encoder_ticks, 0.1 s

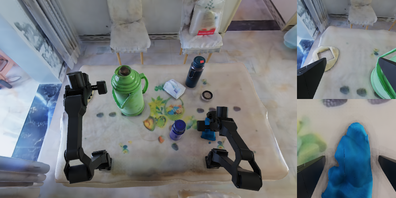R joints -8 64 25 -31 -3 -6, 211 -322 23, 35 0 -94, -3 -100 -1, 86. L joints 8 70 74 -44 -1 1, 352 354 286, 75 13 -65, 14 -99 -3, 86. Camera -105 45 976, 47 1 -88, -1 -100 -1
1952,2771,2328,1694,2016,1976,86,2144,2850,2892,1546,2035,2062,86

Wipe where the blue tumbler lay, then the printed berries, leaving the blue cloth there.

1952,2778,2323,1704,2015,1971,86,2144,2850,2892,1546,2035,2062,86
